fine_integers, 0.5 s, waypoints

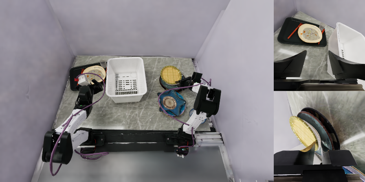R 432 -350 56, 69 16 -71, -64 -32 -70, 22. L 344 292 161, 96 10 -25, 19 -93 33, 86. Camera -174 17 959, 51 -3 -86, -1 -100 3
43158,-35005,5582,-20617,13792,-7011,2177,34351,29182,16096,23168,5348,18233,8580

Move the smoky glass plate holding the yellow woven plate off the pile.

43128,-34947,6708,-20611,13694,-7048,0,34357,29182,16113,23162,5348,18239,8580
